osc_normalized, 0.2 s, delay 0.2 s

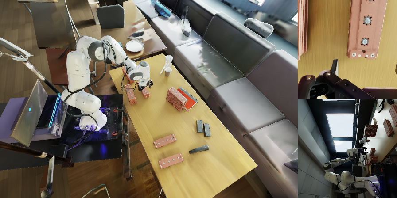R 430 293 117, 3 0 -100, 91 41 3, 89. Camera 379 -481 1173, 6 53 -84, 100 -10 1

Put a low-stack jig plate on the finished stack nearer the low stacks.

[-0.021, 0.079, -0.014, -0.005, -0.004, 0.001, -0.99]
